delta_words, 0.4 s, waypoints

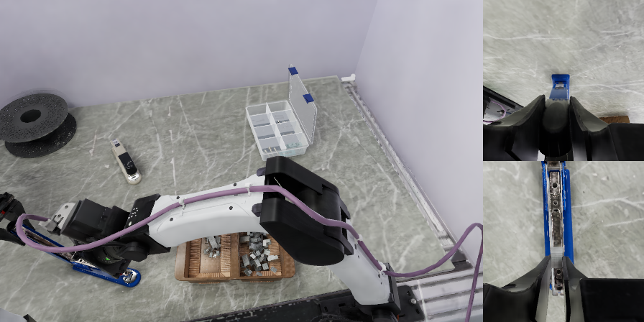R -269 655 263, -62 77 16, 29 3 96, 12. L -449 618 311, 17 98 -4, 27 0 96, 27. Camera 711, 0 77 63, 100 0 0

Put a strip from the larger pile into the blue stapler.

R right 8 down 3 near 2 tipaway 3 ccw 1 tipleft 6 close 12 L right 0 close 6
